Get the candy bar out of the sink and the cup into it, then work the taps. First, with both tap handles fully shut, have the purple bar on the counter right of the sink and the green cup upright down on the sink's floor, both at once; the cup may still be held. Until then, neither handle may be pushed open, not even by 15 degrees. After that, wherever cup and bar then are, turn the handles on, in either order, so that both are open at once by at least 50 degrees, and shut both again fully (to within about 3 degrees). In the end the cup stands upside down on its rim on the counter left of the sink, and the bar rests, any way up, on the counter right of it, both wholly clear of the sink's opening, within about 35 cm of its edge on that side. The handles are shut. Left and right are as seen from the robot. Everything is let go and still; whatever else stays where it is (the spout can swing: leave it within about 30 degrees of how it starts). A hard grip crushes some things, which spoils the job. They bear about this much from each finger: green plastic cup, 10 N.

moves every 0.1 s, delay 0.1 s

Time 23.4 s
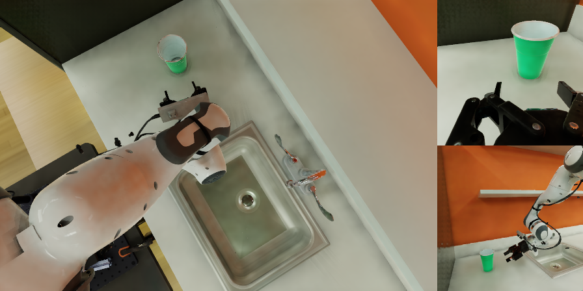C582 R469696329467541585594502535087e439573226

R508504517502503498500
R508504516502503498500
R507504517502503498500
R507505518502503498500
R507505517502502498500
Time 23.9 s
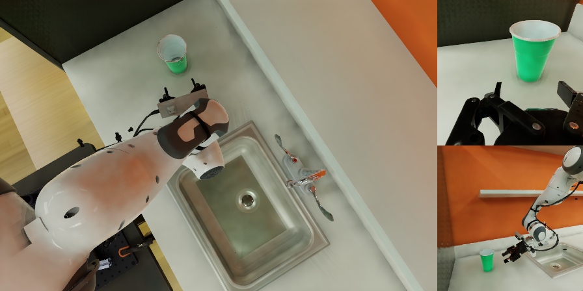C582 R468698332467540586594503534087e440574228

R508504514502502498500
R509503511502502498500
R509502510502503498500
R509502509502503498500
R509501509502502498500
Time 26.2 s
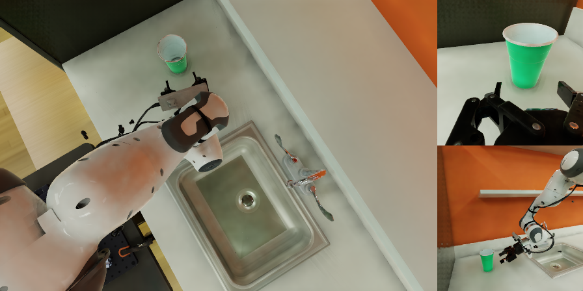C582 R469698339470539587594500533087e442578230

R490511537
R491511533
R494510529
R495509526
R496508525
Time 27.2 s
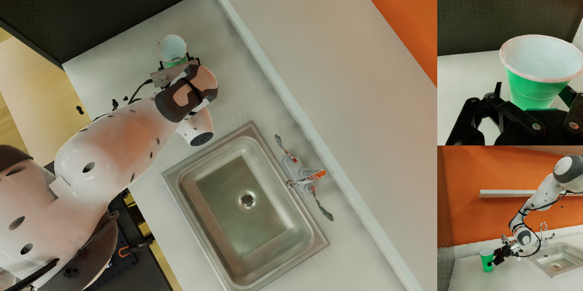C582 R464700356469538587594499534087e441584238

R501505505
R500505504499501501490
R500504503499501501490
R500503501499500500492
hold
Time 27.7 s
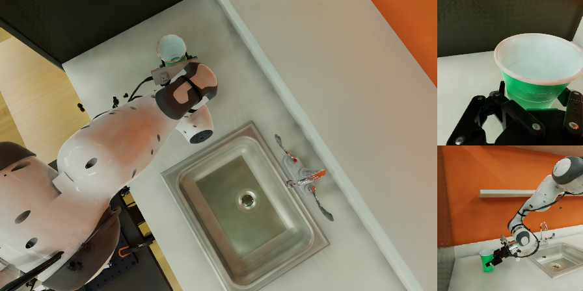C582 R464702358470539587595501532077e442585239

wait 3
R499499499
R499498499
R499498499
R499493499
R499488499
R499475499
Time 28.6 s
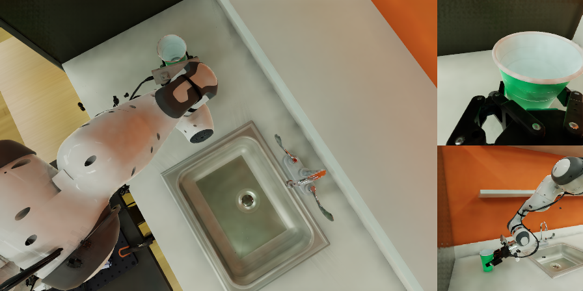C582 R464702358470539587595500532077e441585240

R498464499
R496462498
R493466495
R491478492
R490489491
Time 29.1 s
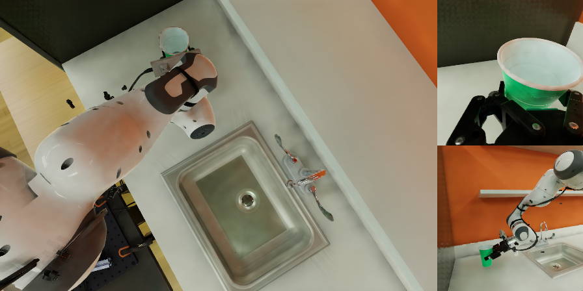C582 R466691360472538588595500531077e438580239

R490496491
R491499491
R492499492
R493498493
R494497494
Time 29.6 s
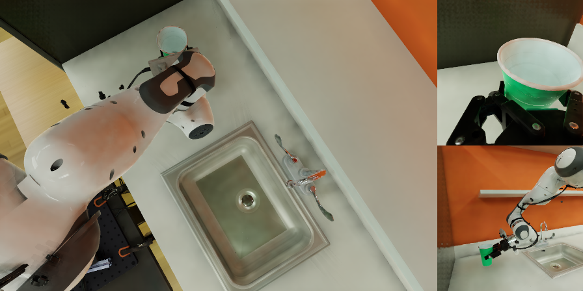C582 R465691359471539587595500532077e437578238

R496496495
R498496497
R499497498
R500498499
hold
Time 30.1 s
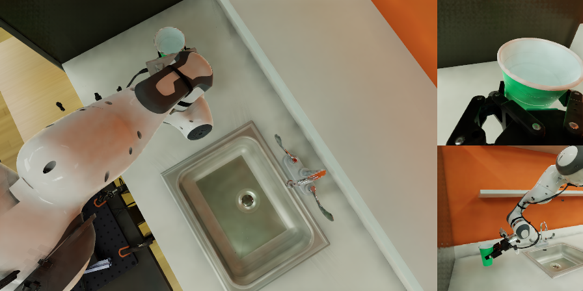C582 R464690358470540587595500533077e437577237

hold
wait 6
R503501495
R506501489
R510501475500499500500
R514501463
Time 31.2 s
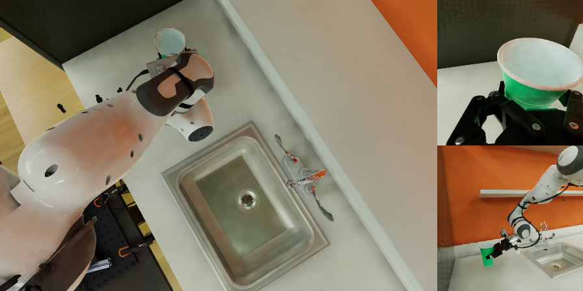C582 R464690356470539587594501533077e437577236

R514500463500498500500
R514498458
R514497457500498499500
R513497454
R509497466
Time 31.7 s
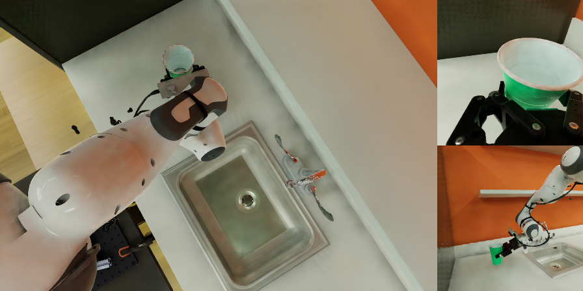C582 R471691341467538586594502535077e439575229

R509496465500498498500
R509497463500497498500
R512497457500496498500
R510497466500498498500
R512497465500498498500
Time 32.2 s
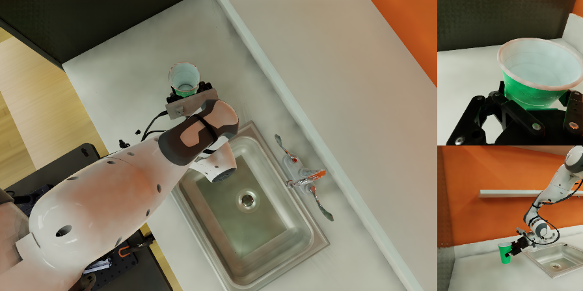C582 R475691329465539585593503537077e440573224

R512497463500498498500
R513497459500497497500
R511497468501498498500
R512496466
R512497464501498497500
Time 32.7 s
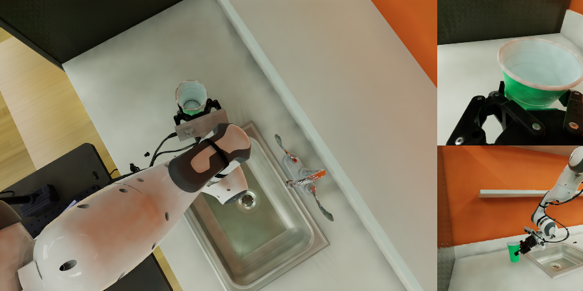C582 R480691315463538585592503539077e441571219

R514498459500497497500
R511497468501498497500
R512496467501498497500
R513497465501498497500
R515497460501497497500
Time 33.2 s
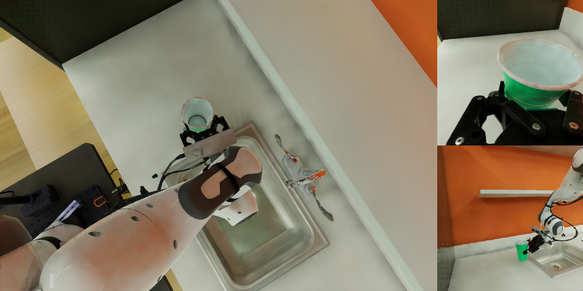C582 R484691300461538584591503541077e442571214

R513497470501498497500
R516496469501498497500
R517497467501498497500
R520497462501497497500
R518497471501498497500
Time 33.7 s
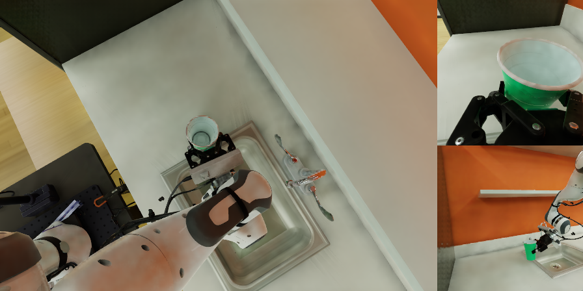C582 R488691286459539582590504543077e443571209

R519498470502498497500
R520499468502497497500
R522501463501497497500
R519502472502497497500
R521505471502497497500
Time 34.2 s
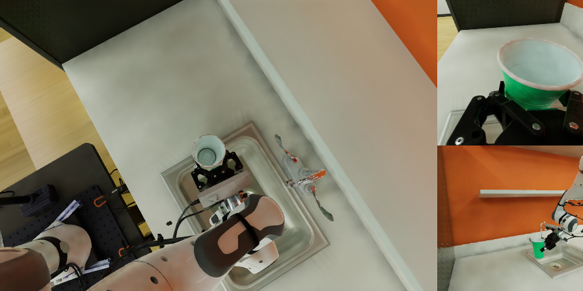C582 R492689274458539582589504545077e444571205

R521508469502497497500
R523511464502497497500
R520509473502497497500
R519520477502498497500
R517531481502497497500
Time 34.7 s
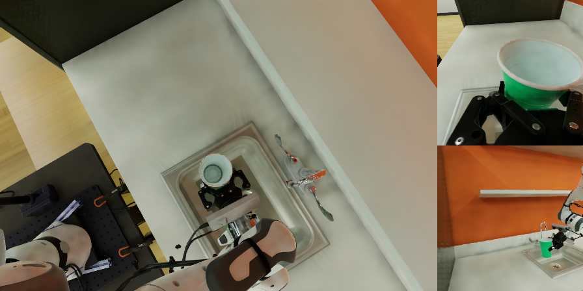C582 R497691260457539581589503546077e447575200

R516537484502497498500
R513545490502497498500
R512550495502498498500
R511550499502498497500
R511552501502498497500
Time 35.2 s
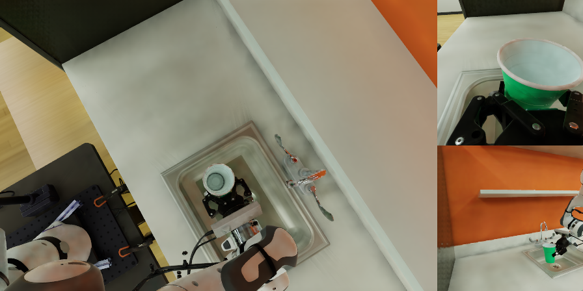C582 R498703255455538581588504547077e453583199

R512551501501499496500
R513547501501499496500
R513536502500499496500
R513531502500499495500
R513527502500500495500
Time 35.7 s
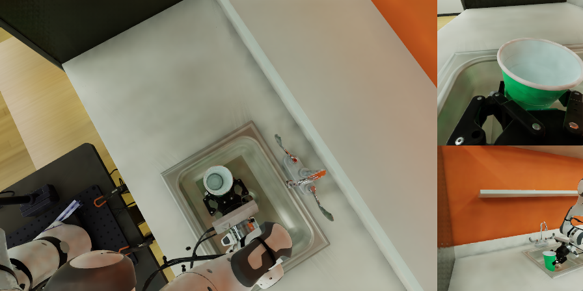C582 R498718255454537581588504548077e459594198

R512526502500500495500
R511524502500500495500
R511522503500500496500
R511520503500500496500
R511520503500500496500
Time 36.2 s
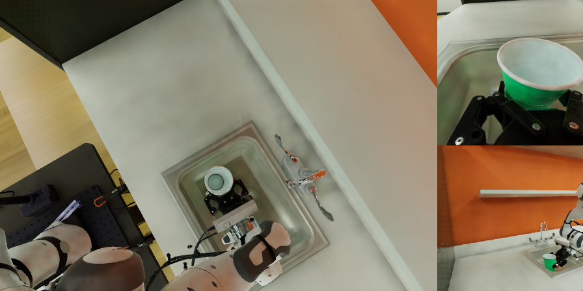C582 R498722255454537581588504548077e460599198

R511520503500500495500
R510520503500500495500
R510517503500499495500
R510514503500500496500
R510512503500500496500
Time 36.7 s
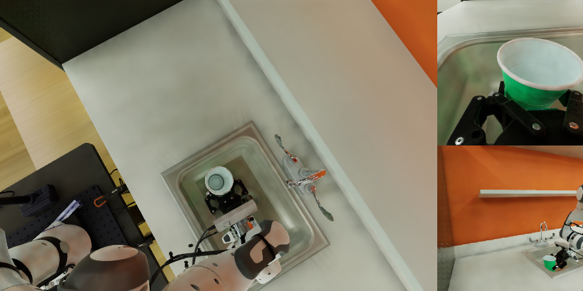C582 R498726255454537581588504548077e461601198

R509510503500500496500
R509510503500500496500
R509509503500500496500
R508509504500500496500
R505507503
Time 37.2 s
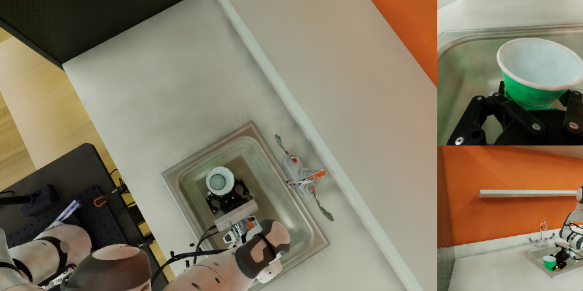C582 R500727255455538581588502548077e461602198

R503504503
R501502502
hold
hold
hold
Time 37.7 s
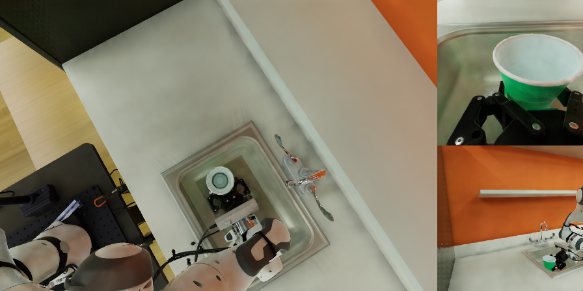C582 R501729255455539580587500549077e462604199

hold
hold
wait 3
R499499498
R499493499
R499487499
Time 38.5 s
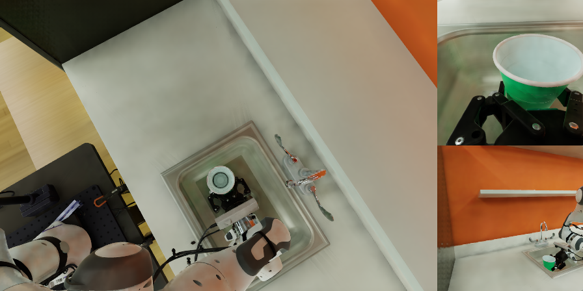C582 R501729256456539581588500548077e462603199

R499475500
R498464499
R496446499
R493431499
R491419500
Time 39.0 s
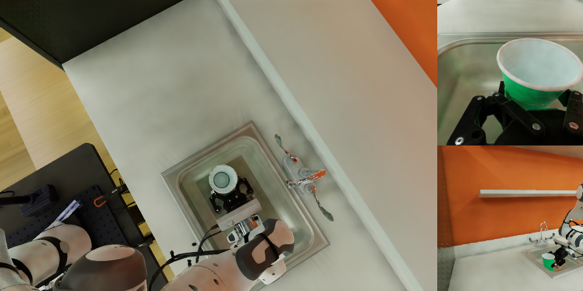C582 R503721256456540581588498548077e460598199

R489413500499500503500
R478422513499500503500
R467433527499500503500
R459457537499500504500
R456476542498500504500
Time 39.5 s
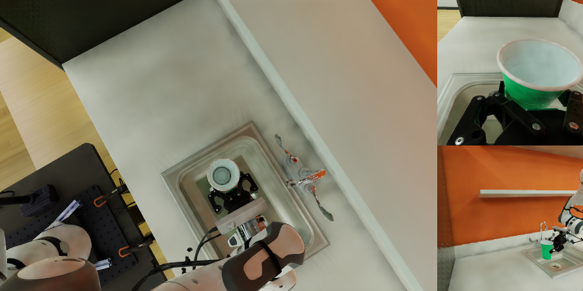C582 R501695261456539581587497548077e451580200

R458491541498500503500
R469497528498501503500
R472498527498501502500
R474497528
R472496533
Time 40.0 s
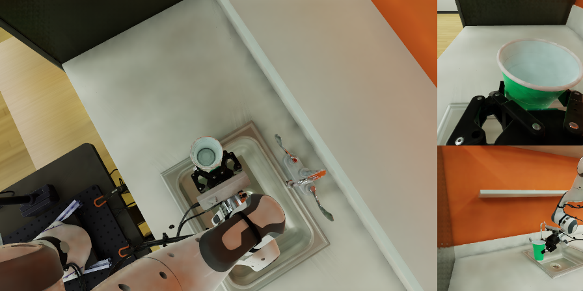C582 R490692275455538581587499549077e445573206

R477495526
R475495528
R475495530
R473495532
R478495524
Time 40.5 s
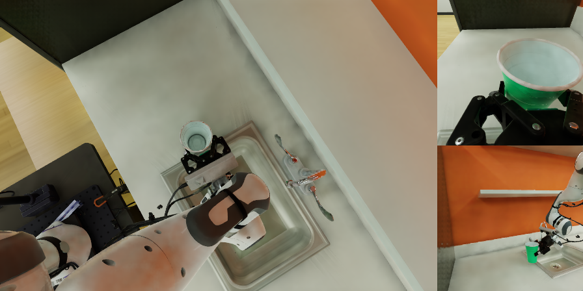C582 R481693289455538581587500549077e443571211

R480501520
R484505516
R487506513
R490509508
R494512505
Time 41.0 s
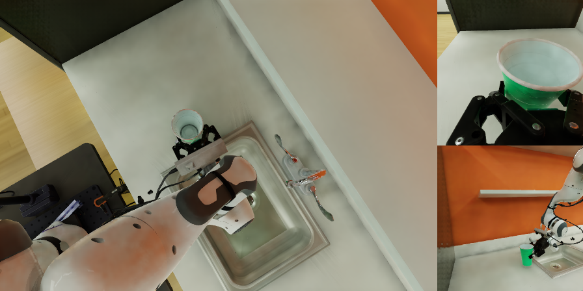C582 R476695295455539580587501549077e442571214

R497513503
R498511502
R499510503501500501510
R500509503502500501510
R501509503503500501508
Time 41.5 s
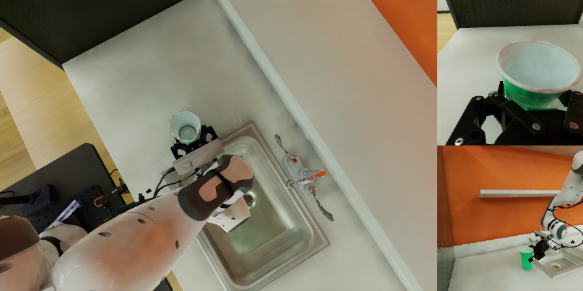C582 R474699295455539580587501549083e443572214

R502507504507499503500
R502504503512499506500
R502500503518499510500
R503498502523499513500
R505498501524499513500
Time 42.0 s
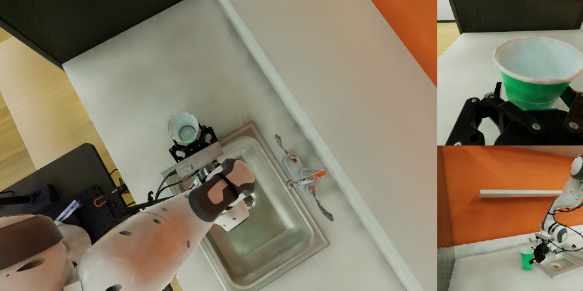C582 R472701296451527583587502550087e449579213

R506498502524499513500
R506497503520499510500
R505496504516498508500
R504494503511498505500
R504492503507498503500
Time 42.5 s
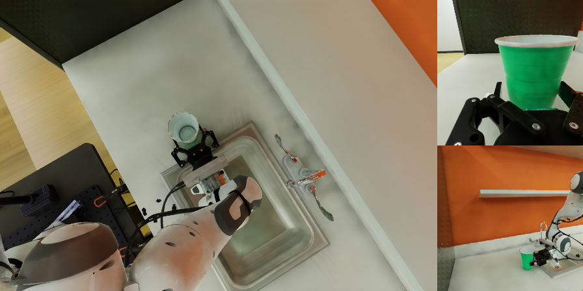C582 R473702296450504587587502550087e457592209

R503491502505498502500
R502490500504498501500
R502491499504498501500
R501494498503498501500
R500497497
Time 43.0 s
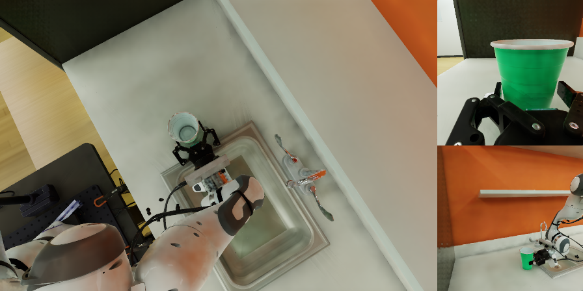C582 R473700297450501586586500550087e458594208

R499500498
hold
hold
hold
hold
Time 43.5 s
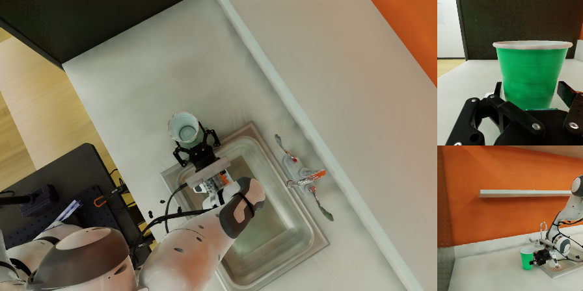C582 R473700296449499586586500551087e459595207

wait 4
R499500499
R497500498
R496500497
R495500496
R496500496499500500488
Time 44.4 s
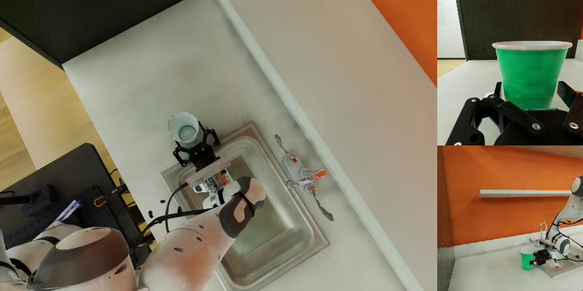C582 R473700296448499586586500552087e459595207

R496499496499500500488
R496499496499500500490
R496499497
R497499497
R497499497
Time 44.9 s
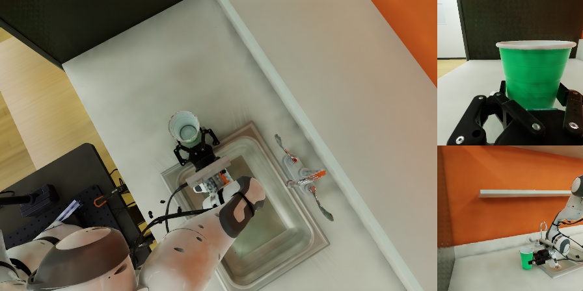C582 R473700296448499585585501552075e458595207

R497499497
R497499497
R498498498
R499498499
R500492500
R500487501
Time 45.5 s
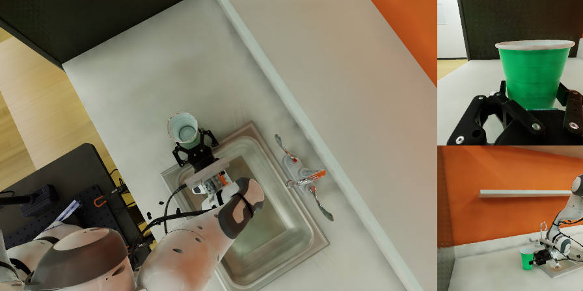C582 R472700295448500585585501552075e458594207

R500477501502500497500
R500467502503501495500
R500461502508501488500
R500458503512501482500
R500469503520502469500
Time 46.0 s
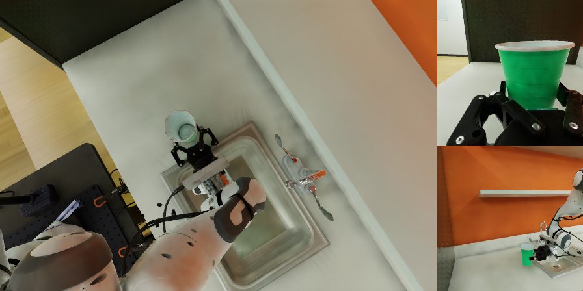C582 R472691295447501585584493553075e455588207

R500481502527502459500
R501492502535502448500
R502499502539503441500
R503503502540503439500
R503504502531502453500
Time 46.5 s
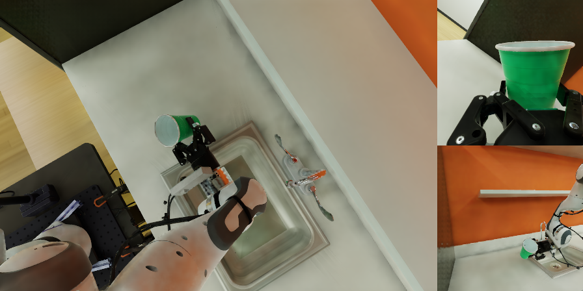C582 R471684294447501585556425536075e452582204

R504504503531502451500
R504505504535501445500
R504505504538501439500
R504506504530501453500
R505506503531501451500
